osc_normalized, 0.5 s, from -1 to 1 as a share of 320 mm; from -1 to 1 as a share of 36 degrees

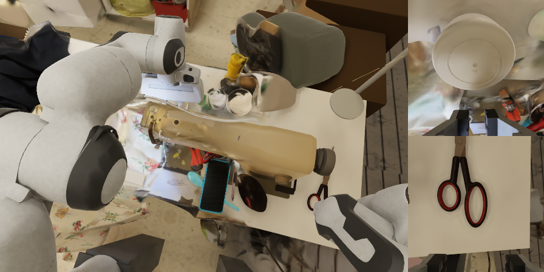R 328 -408 107, -17 1 -99, -9 -100 1, 53. L 566 156 75, -57 -11 -81, 11 -99 5, 15. Camera 256 -27 864, 29 7 -95, 24 -97 0

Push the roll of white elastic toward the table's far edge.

[-0.001, 0.000, -0.001, 0.000, 0.000, 0.000, -0.39, -0.024, -0.002, -0.040, 0.000, 0.000, 0.000, 0.59]
